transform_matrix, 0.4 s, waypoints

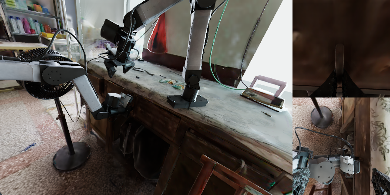R 211 -100 318, 42 11 -90, 50 -85 13, 88. L 255 -204 74, 53 -81 -26, -83 -55 0, 9. Camera -391 -21 498, 82 -35 -44, -32 -94 15
right matrix: 0.755 0.504 0.419 0.211 0.507 -0.854 0.113 -0.100 0.415 0.127 -0.901 0.318; gripper: 0.088
left matrix: 0.143 -0.835 0.532 0.255 -0.218 -0.550 -0.806 -0.204 0.965 -0.001 -0.261 0.074; gripper: 0.009

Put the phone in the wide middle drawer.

right matrix: 0.748 0.507 0.428 0.211 0.513 -0.851 0.113 -0.099 0.422 0.135 -0.897 0.319
left matrix: 0.117 -0.854 0.507 0.259 -0.195 -0.520 -0.832 -0.207 0.974 -0.002 -0.227 0.075; gripper: 0.000
